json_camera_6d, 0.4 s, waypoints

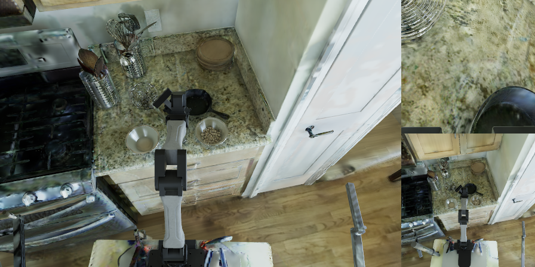R -81 -102 1173, -16 -36 92, 70 -69 -15, 7. Camera 966, 0 -52 -86
{"arm": {"position": [-0.081, -0.102, 1.173], "rotation": [-0.692, -0.623, -0.364, 0.705, -0.693, -0.154], "gripper": 0.007}}

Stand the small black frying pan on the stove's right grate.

{"arm": {"position": [-0.083, -0.113, 1.135], "rotation": [-0.722, -0.616, -0.314, 0.683, -0.709, -0.179], "gripper": 0.000}}
